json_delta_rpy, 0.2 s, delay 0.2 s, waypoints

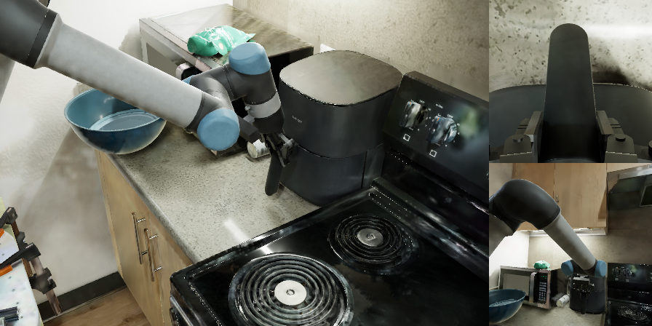R 726 -102 134, 33 3 -94, -7 100 1, 31. Camera 123 -902 787, 44 70 -56, 85 -53 0

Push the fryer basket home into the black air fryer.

{"arm": {"position": {"x": 4.0, "y": 0.4, "z": 1.3}, "rotation": {"roll": -0.3, "pitch": -0.4, "yaw": -0.1}, "grip": 0.70}}
